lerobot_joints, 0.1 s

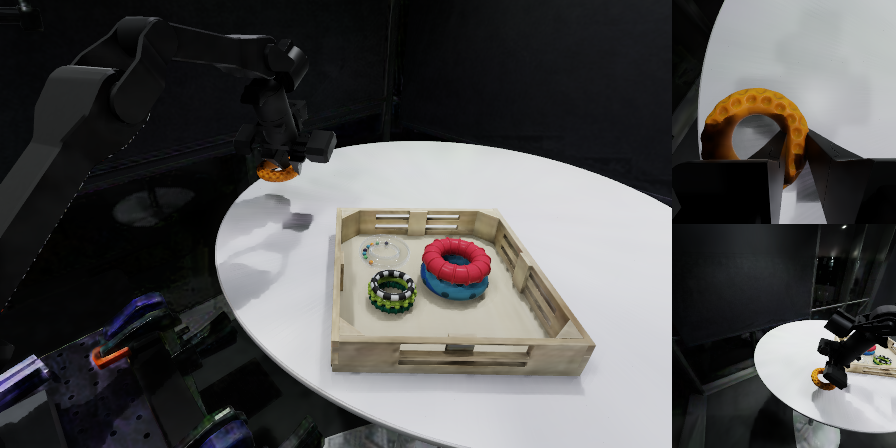R joints 23 144 132 -53 -2 -5, 536 236 79, 38 20 -90, 48 -88 1, 13. Camera 132 -323 367, 58 62 -52, 73 -68 -1
{"j1.pos": 23.1, "j2.pos": 143.5, "j3.pos": 132.0, "j4.pos": -53.0, "j5.pos": -2.1, "j6.pos": -5.3, "grip.pos": 15}

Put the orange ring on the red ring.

{"j1.pos": 22.9, "j2.pos": 143.7, "j3.pos": 132.5, "j4.pos": -53.5, "j5.pos": -2.1, "j6.pos": -5.3, "grip.pos": 10}
